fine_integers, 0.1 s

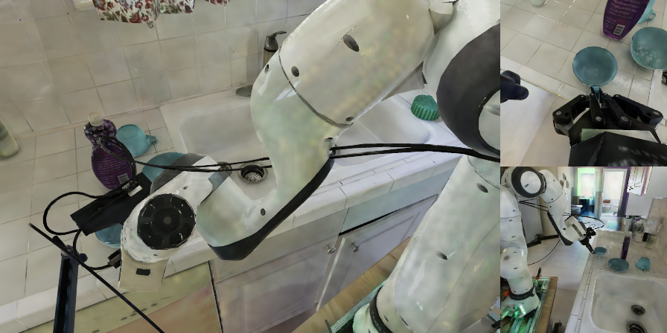R 422 367 50, 57 11 -82, 19 -98 0, 10. Camera -20 378 659, 58 -41 -71, -58 -81 0
42210,36696,5039,-29240,-2848,-9282,1029

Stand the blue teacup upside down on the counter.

41801,36121,5758,-29271,-3074,-9312,0
